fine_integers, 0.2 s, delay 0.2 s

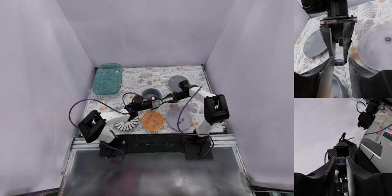R 255 -76 168, -11 91 -39, -90 -26 -34, 19. L 232 -57 197, 27 -96 -9, -89 -21 -41, 26. Camera -179 38 941, 51 1 -86, -2 -100 -2
25532,-7597,16815,-17866,10565,8309,1948,23221,-5740,19730,12850,-14989,16320,2629

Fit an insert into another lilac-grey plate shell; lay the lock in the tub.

27207,-8705,15829,-19916,10418,6727,0,21841,-3054,21794,12552,-16936,15457,2619
